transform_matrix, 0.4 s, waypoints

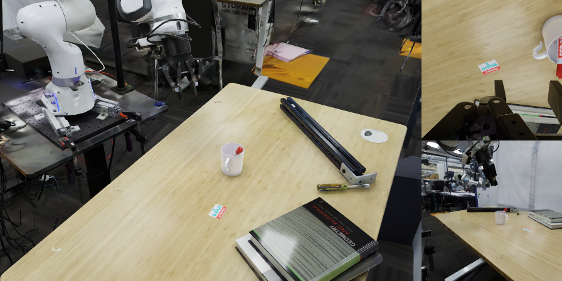R 525 71 274, 37 -9 -93, 19 98 -3, 44. Camera 1253 -630 792, -56 61 -56, 74 67 0
matrix: -0.912 0.189 0.365 0.525 0.165 0.982 -0.095 0.071 -0.376 -0.026 -0.926 0.274; gripper: 0.044

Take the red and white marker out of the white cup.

matrix: -0.857 0.243 0.455 0.638 0.213 0.970 -0.117 0.159 -0.470 -0.004 -0.883 0.149
